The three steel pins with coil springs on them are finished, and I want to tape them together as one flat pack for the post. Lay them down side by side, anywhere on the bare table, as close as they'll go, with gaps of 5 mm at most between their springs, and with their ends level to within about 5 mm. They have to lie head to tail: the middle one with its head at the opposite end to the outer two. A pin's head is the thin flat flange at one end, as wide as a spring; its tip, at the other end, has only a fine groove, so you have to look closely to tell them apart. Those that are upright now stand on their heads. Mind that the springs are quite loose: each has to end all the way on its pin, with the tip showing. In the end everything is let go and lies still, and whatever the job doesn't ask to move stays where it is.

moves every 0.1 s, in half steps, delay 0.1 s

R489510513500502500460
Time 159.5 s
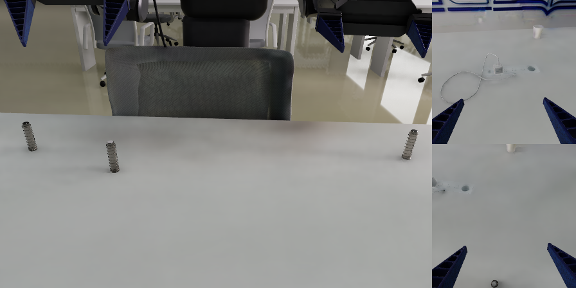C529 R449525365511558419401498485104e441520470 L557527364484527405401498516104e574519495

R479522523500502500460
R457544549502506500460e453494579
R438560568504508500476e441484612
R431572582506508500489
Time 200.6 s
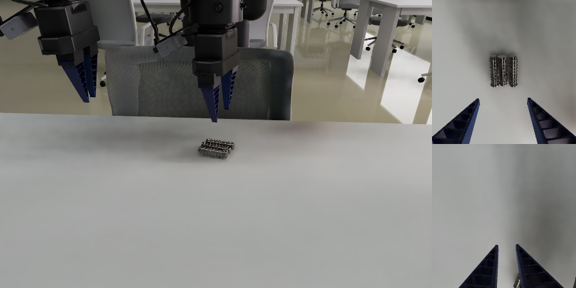C529 R445554389500600501510499599024e398470436 L503564395500600500536500593063e561483414

hold
hold
hold
hold
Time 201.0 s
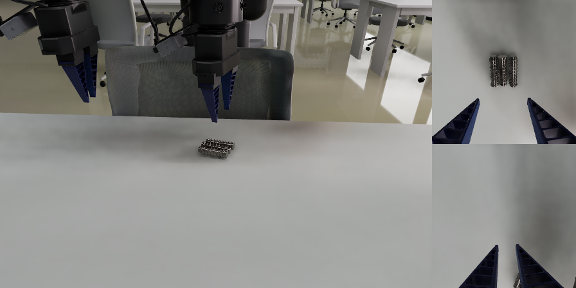C529 R445554389500600501510499599024e398470436 L503564395500600500536500593063e561483414

done
